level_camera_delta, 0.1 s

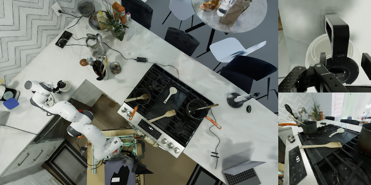R -835 1353 379, -1 98 19, -77 -13 62, 53. Camera 1491, 0 97 24, 100 0 0

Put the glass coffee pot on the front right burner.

R501509501500499500499
